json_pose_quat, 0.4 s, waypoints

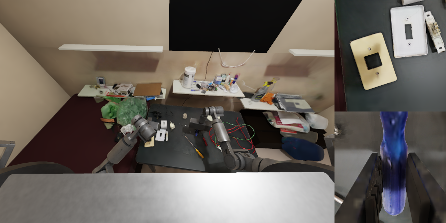R 525 -260 59, 0 0 -100, -26 -97 0, 15. L 483 119 229, 40 -9 -91, -22 -97 0, 96. Base. Camera 62 1 953, 61 0 -79, 0 -100 0
{"right": {"position": [0.525, -0.260, 0.059], "rotation": [0.001, -0.992, 0.130, -0.001], "gripper": 0.015}, "left": {"position": [0.483, 0.119, 0.229], "rotation": [0.024, 0.972, -0.110, 0.209], "gripper": 0.096}, "base": [0.000, 0.000, 0.000]}

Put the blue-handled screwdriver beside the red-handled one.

{"right": {"position": [0.518, -0.259, 0.018], "rotation": [0.001, -0.993, 0.121, -0.001], "gripper": 0.000}, "left": {"position": [0.483, 0.119, 0.230]}, "base": [0.000, 0.000, -0.002]}
